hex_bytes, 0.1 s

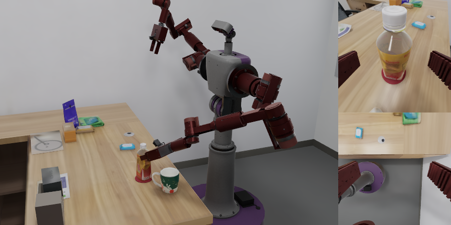R -95 406 2259, -28 95 -10, -33 0 95, 92. L -88 758 1504, -62 51 59, 69 0 73, 92. Camera 906, 0 34 94, 100 0 0

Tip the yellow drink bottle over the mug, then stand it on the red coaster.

8008008008008008000008157EC7CE8078037F8000
